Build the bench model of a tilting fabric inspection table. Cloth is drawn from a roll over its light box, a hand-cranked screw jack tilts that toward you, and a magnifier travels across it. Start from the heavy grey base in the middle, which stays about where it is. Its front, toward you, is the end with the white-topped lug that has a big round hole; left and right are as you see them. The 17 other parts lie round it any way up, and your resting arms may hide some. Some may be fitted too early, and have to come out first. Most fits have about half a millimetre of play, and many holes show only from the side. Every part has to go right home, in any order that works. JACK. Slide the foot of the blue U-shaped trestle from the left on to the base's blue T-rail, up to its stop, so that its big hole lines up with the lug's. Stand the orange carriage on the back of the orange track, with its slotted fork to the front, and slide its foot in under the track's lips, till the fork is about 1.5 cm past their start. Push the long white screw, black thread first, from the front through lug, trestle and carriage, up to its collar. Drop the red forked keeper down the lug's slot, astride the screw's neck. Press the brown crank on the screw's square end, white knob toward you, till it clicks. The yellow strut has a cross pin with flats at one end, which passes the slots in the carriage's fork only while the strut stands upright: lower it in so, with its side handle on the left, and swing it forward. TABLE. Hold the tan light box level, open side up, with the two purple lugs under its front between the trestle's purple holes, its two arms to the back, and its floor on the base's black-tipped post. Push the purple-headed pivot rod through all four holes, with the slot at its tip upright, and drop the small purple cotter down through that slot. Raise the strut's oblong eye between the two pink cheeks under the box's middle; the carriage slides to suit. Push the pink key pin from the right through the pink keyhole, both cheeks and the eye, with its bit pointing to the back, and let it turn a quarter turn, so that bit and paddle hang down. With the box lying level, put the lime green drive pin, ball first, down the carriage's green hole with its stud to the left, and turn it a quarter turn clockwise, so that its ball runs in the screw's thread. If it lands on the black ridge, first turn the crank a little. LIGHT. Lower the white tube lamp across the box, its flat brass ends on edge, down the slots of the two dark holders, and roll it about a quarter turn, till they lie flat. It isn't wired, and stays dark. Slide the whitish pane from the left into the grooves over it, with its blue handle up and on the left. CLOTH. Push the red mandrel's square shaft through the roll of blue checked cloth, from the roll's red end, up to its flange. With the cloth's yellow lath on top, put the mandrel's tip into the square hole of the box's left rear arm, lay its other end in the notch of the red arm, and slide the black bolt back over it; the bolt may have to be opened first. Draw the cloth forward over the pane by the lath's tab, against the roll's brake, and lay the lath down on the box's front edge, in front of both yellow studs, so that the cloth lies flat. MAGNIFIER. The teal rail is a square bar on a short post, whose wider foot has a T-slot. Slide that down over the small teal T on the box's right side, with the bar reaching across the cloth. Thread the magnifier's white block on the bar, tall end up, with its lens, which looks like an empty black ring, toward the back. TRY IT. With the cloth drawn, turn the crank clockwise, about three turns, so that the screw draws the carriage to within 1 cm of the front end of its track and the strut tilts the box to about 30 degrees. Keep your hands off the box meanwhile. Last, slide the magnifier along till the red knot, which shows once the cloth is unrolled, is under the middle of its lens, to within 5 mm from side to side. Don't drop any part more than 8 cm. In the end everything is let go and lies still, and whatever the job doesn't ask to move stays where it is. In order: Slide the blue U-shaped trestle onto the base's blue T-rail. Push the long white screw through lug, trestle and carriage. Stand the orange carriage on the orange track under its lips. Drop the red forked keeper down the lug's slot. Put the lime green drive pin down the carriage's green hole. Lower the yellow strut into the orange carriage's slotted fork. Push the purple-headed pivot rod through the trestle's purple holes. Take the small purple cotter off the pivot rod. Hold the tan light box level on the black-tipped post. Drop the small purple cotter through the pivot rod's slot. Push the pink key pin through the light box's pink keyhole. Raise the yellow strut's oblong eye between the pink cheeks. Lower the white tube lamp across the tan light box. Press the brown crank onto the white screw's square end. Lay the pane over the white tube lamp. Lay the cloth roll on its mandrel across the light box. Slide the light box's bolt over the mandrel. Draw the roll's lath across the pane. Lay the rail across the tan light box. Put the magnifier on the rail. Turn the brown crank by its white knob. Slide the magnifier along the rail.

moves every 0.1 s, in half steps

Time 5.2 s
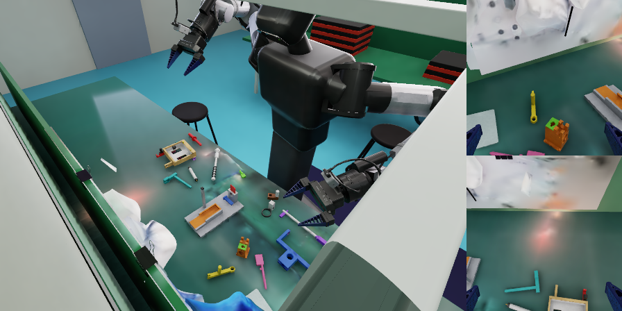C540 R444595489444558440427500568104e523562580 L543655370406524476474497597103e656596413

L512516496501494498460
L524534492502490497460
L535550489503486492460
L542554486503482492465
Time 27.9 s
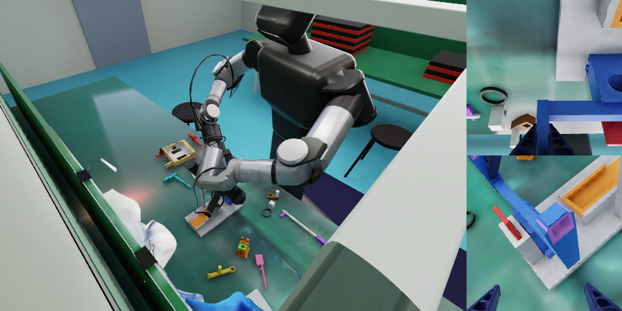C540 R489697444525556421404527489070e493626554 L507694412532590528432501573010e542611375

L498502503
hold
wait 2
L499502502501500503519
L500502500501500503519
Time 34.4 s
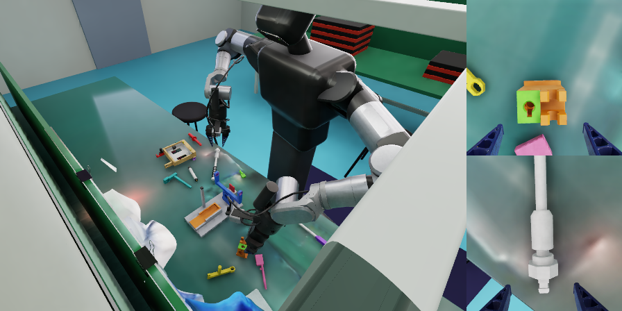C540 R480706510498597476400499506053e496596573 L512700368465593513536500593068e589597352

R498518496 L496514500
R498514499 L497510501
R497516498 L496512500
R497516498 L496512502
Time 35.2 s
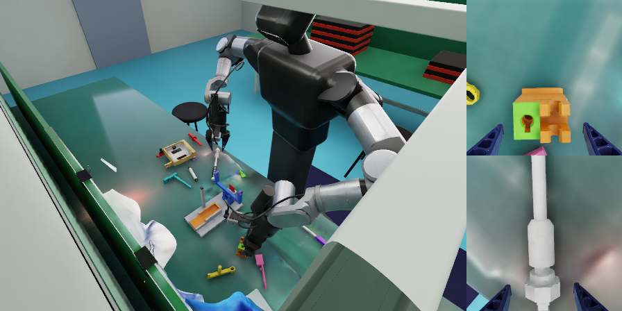C540 R480712508498597476400499506053e497603572 L511704368465593513535500594068e587601353

R498512499 L497508501
R500508500 L497506501
R499502502500500500460 L498502499500500500460
R499500502500500500460 L499500497500500500460
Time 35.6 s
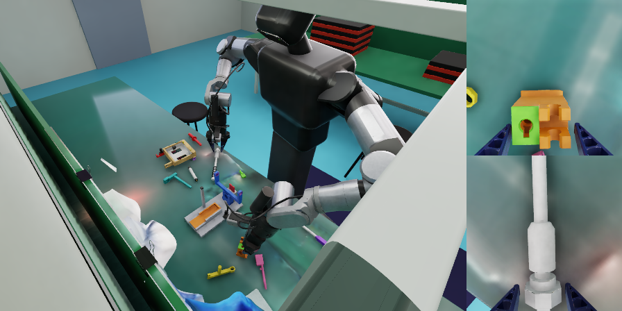C540 R480713508498597476400499506033e498604571 L510705369465593513535500594048e587602353

R499500502500500500461 L499500497500500500460
R499500502500500500474 L499500497500500500460
R499500502500500500474 L499500497500500500460
R499500502500500500474 L499500497500500500460
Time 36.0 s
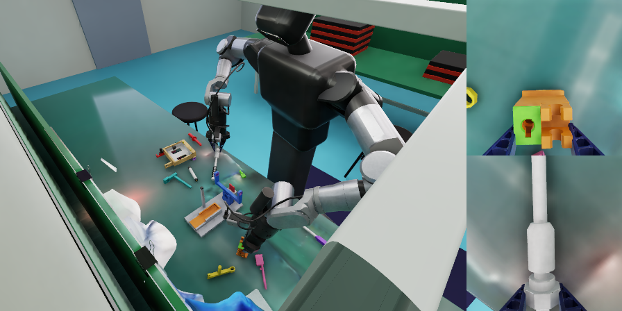C540 R480713508498597476400499506027e497604571 L510705369465593514536500593043e587602353

hold
L500500500
hold
hold
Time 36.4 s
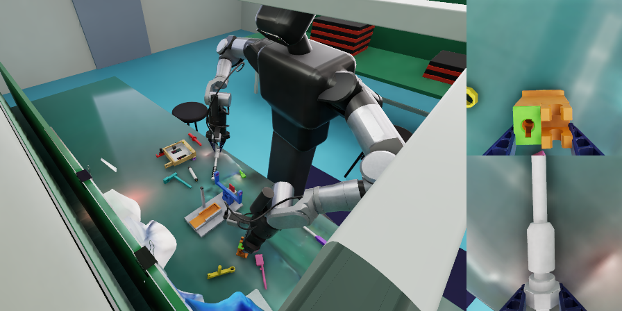C540 R480713508498597476400499506027e497603572 L510705368465593513536500593043e587601353

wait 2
R500478500 L500476500
R500456500 L500452500
R517446496493504496490 L469450511499506502490
R537448495488508492490 L444460528499514502490
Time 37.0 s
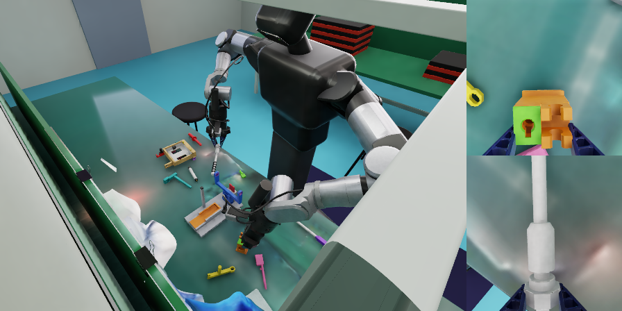C540 R482705508499596473400501508027e496595573 L508698371467593514538499592043e585599352

R543452496488510492490 L437466536502518501490
R546462494486510491490 L435476528502518501490
R549472491485510490490 L432486528501518503490
R550478492486510489490 L431488530499518502490
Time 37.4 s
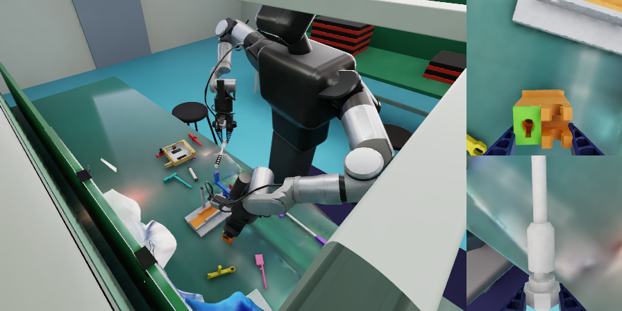C540 R491697506503593463402509516027e497583575 L496695378469593520551499586043e574602354

R534486495491506492490 L453490518500510500490
R535492494491508492490e513488506 L452488519502510501490
R542492489485512490490e518492509 L445488527500516500490
R550492489483512489490 L431484537501520503490e441522529
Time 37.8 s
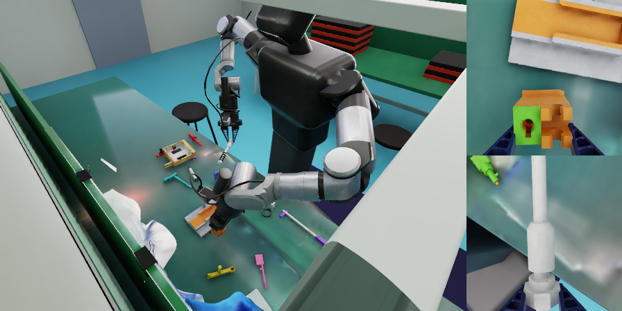C540 R499695505506589454404517522027e499580576 L486694384472593524561498579043e564604358

R532496494491506492490 L452488519501512503490e464516520
R531498492492508490490 L454490520501510503490
R538498489488512490490 L443492526499514502490
R547500490487514487490 L433490538499516502490
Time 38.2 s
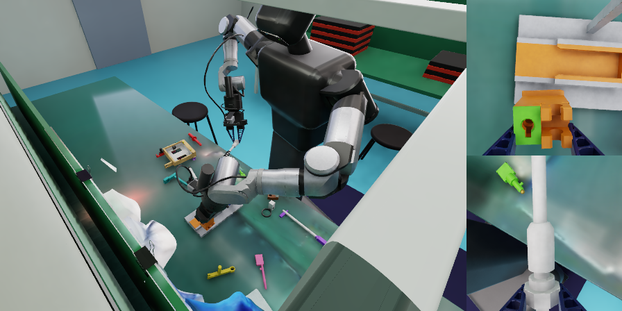C540 R506695503508584447407526527027e501579577 L475692390474593527569499572043e554607364

R531502496492508490490 L457494520499508502490
R530502493490510489490 L464514520499506502490
R536502488487514487490 L459536524499508502490
R541504488488514485490 L456536529501508503490
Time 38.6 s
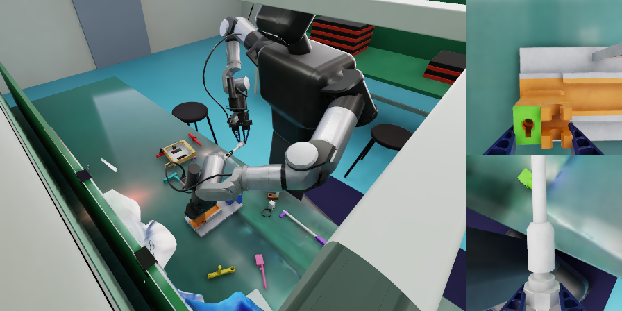C540 R514695501511579439412536532027e502581577 L467697396475593528574500567043e545610371

R540502482488514481490 L476518508
R541502476487518475490 L492502497
R534500477491518473490 L497496498
R528498475495516471490 L497496498
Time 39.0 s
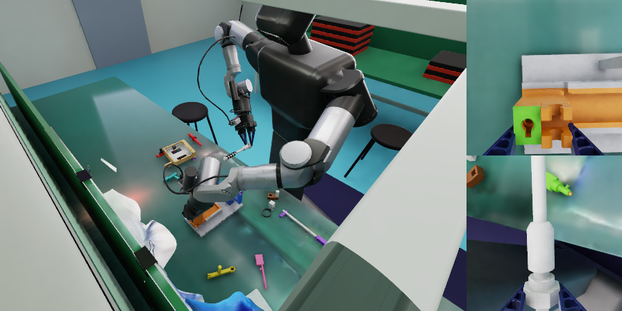C540 R521695496516571432427555540027e495585574 L465699396475593528574500567043e543611374

R521498466495514471490 L497496498
R520498458495512471490 L497496498
R523506448496510469490 L496496500
R526512448496508473490 L497496501
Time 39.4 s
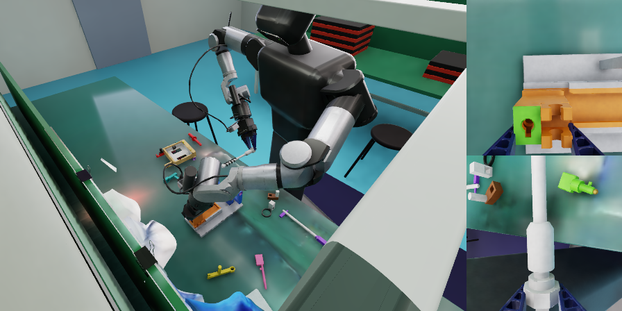C540 R526695487524565428446571545027e488591568 L465698396475592528574500567043e543611374

R521508463496504483490
R517510473497502486490
R515514472496500488490
R513514475496498491490
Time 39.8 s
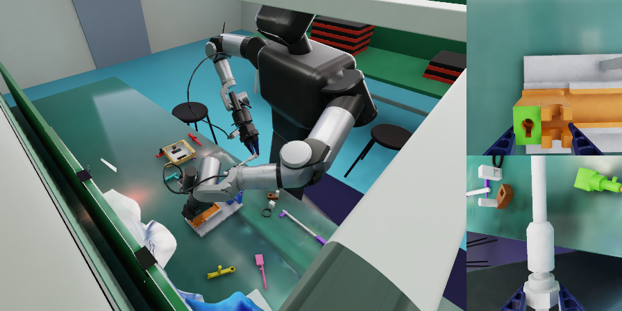C540 R529698481529560426454577545027e484599563 L465698396474592528574500567043e543611374

R512510481498500492490
R511508483499500494490
R509506486499500494490
R506504487
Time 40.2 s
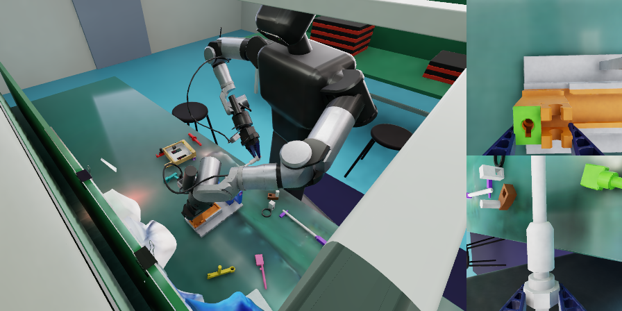C540 R531699478531559425458579544027e483602561 L465698396474592528574500567043e543611374

R506504490498500496490
R506504490
R505504492499500497490e504512500
R506504490500500496490
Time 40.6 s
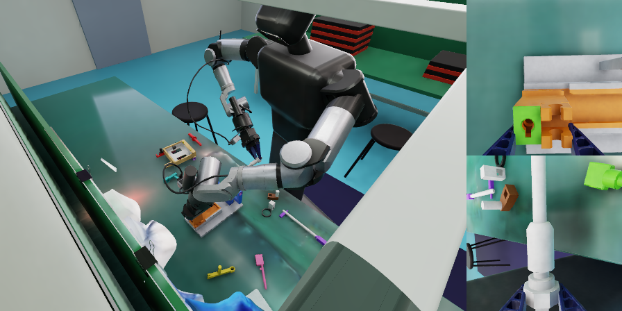C540 R532700476532557425460580544027e483604560 L465698396474592528574500567043e543611374

R504502493
R502500497
hold
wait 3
L503506502
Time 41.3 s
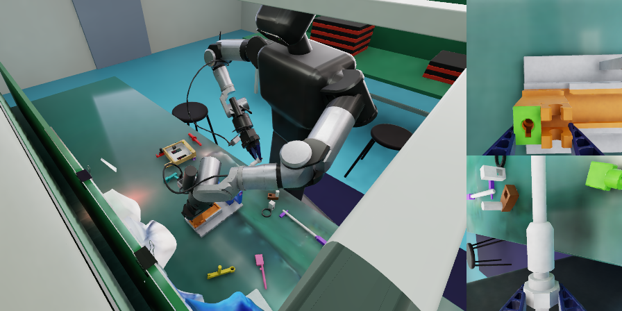C540 R532700475533557425461581544027e483605559 L465698396474592528574500567043e543611374

L507510504
L508510505
L511508505
L510506506
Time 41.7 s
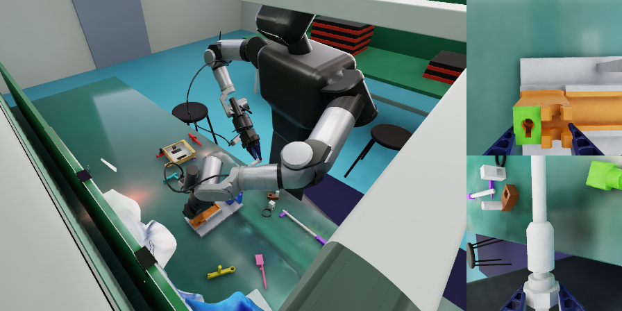C540 R532700475533557425461581544027e483605559 L465698398474592528574500567043e544611373

L510506504
L511506505
L514508509
L514508509
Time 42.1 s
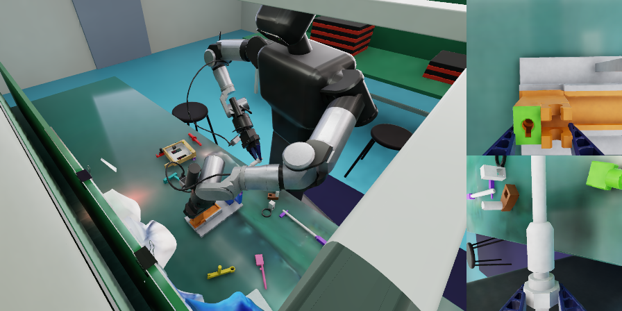C540 R532700475533557425461581544027e483605559 L466698398473592528574501567043e545611372

L514508509
L512510508
L510510506
L510510506
L510510506
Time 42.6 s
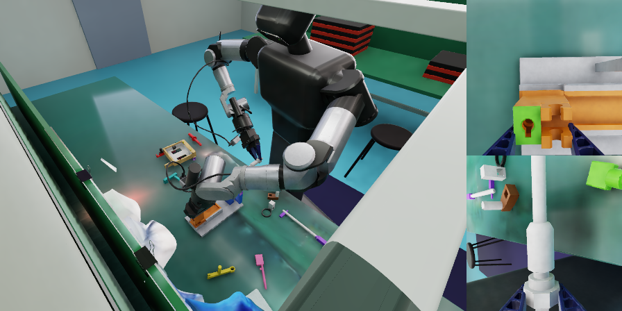C540 R532700475533557425461581544027e483605559 L466698398473592528574501567043e545611372

L510508506
L508506505
L503502502
L498498496
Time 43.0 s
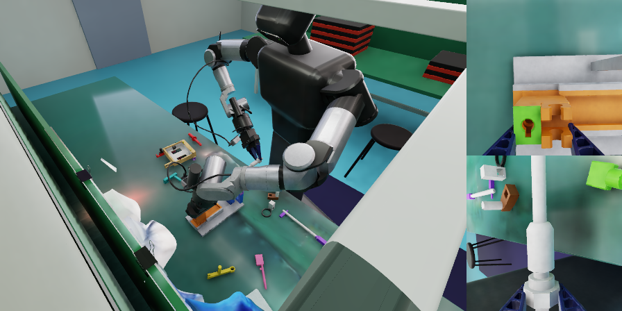C540 R532700475533557425461581544027e483605559 L468699399475592529574500567043e545612372

L498498496
L498498496
L498500496
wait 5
L505500503
L511500509
L513500513
L508500510
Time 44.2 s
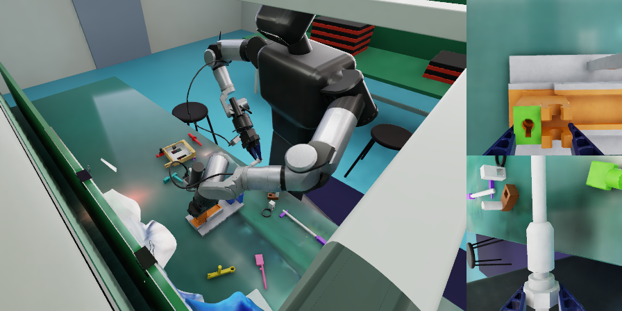C540 R532700475533557425461581544027e483605559 L469699400474592528574500567043e546612371

L507500507
L511500509
L511500512
L510500511
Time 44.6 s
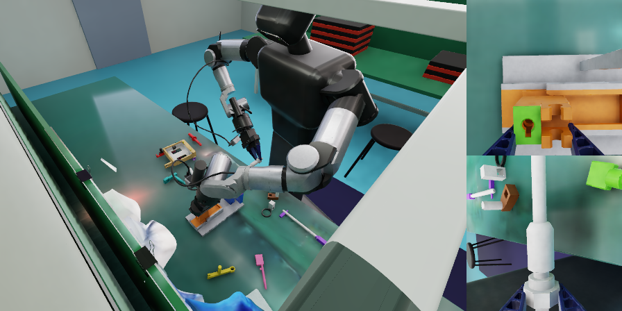C540 R532700475533557425461581544026e483605559 L470699401474592528574500567043e547612370

L507500507
L504500505
L502498504
hold
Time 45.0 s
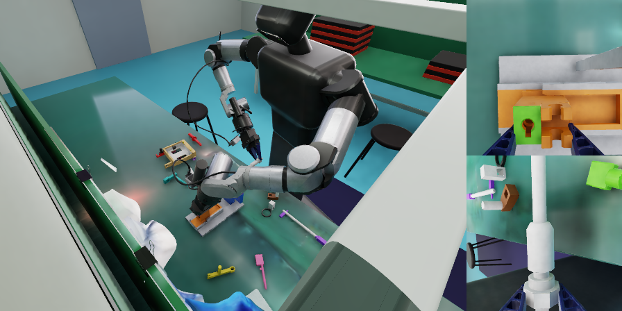C540 R532700475533557425461581544026e483605559 L471699402474592528574500567043e548612370

hold
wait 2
L500500500501500498516
L500500500501500498516
L498500499500500500513
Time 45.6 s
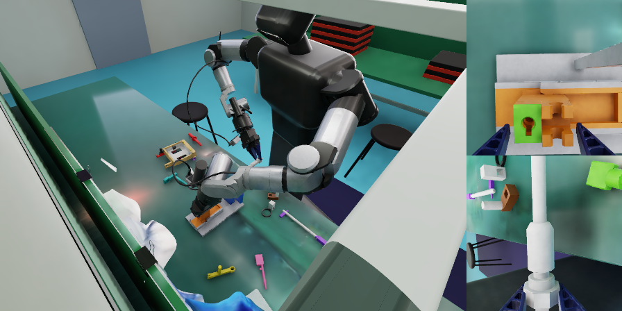C540 R532700475533557425461581544026e483605559 L472700402475593529574499567057e548612370

hold
hold
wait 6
L503500502
L506500506
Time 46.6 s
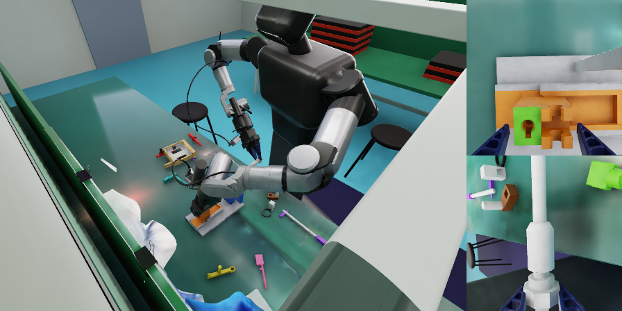C540 R532700475533557425461581544026e483605559 L471699403475592529574500567058e548612370

L510500506
L513504506
L514506504
L514506504
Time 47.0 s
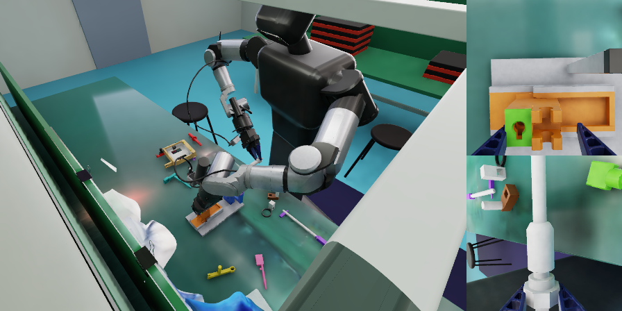C540 R532700475533557425461581544026e483605559 L472699404474592529574500567058e549612369

L511506502
L507506500
L507506497
L507504497
L506504499
L506504499
L506504499
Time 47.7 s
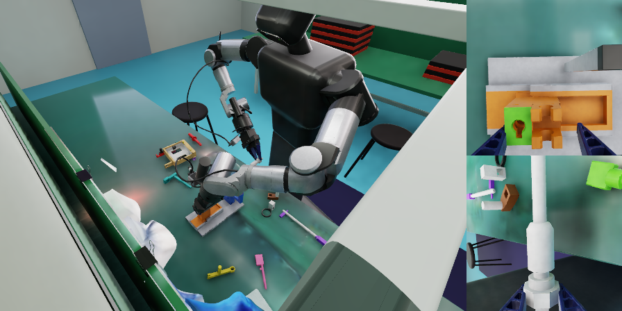C540 R532700475533557425461581544026e483605559 L473699404474592529574500567058e549612369

L503504499
hold
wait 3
R516504486 L504476490
R529508473 L506452480
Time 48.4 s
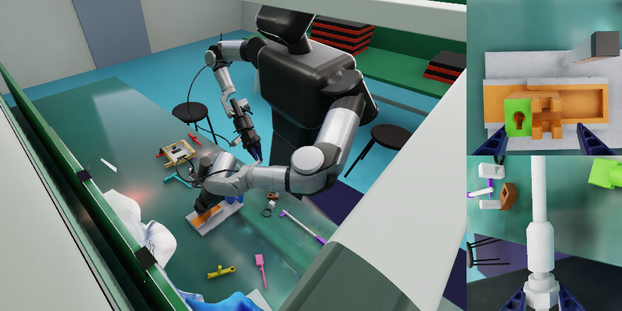C540 R534701474533557425460580544026e484607560 L475697403476593529574499567058e550611368

R533506467 L518442497501500503460
R529506469 L534448524501500503460
R517502480 L529468525501502503474
R513502483 L532484532501502503494
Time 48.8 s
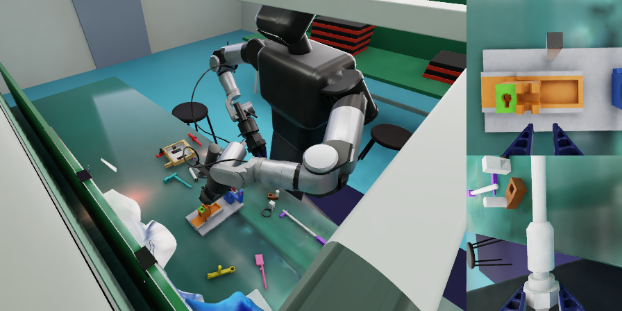C540 R539703468533557425460581544027e490614561 L480689405474592528574500568018e555606363

R516506482 L544490542
R521504478 L553490555
R511502486 L534492536
R503500495 L535492534502502501500e520512494
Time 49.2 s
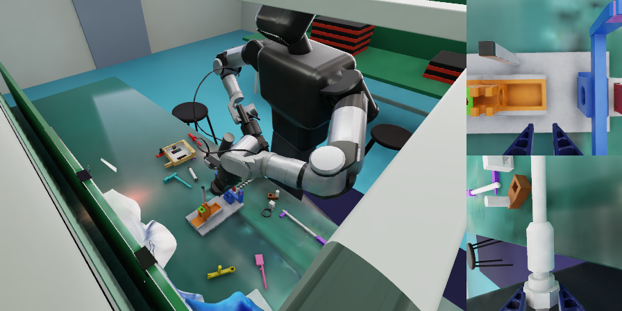C540 R542703465533557425461581544027e493618561 L489687414473592529574500567018e559606361

L543492537e525514494
L547490546503502502500
L534490536
L526500531
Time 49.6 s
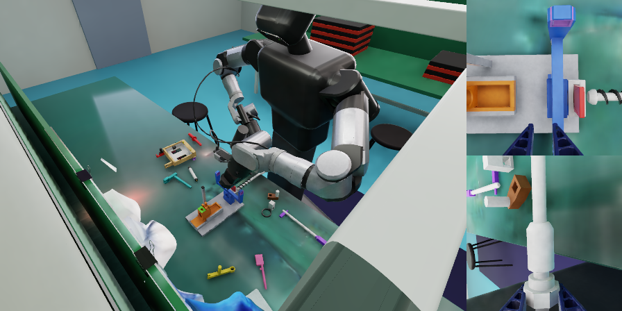C540 R542703465533557425461581544027e493618561 L496686421472591530574501567018e562608360

L520506525
L518506523500500500500
L514504519
L513504517
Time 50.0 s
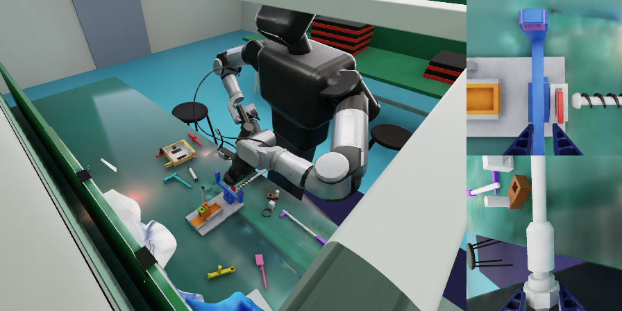C540 R542703465533557425461581544027e493618561 L499687425472591530574501568018e562610360

L509504513
L508502510
L508502510
L508502510
